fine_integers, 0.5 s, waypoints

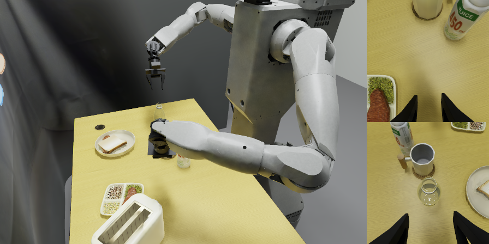R 435 -275 292, 11 64 -76, 99 -17 0, 50. L 521 137 203, -16 -44 -88, -94 34 0, 26. Camera 691 841 854, -28 -78 -56, -94 34 0
43458,-27548,29234,-19805,-16758,-7275,5004,52066,13729,20292,15630,-22234,3898,2650

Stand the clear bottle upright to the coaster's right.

43255,-29303,29864,-19867,-16749,-7175,5060,51846,13623,20143,15824,-22227,3879,2672
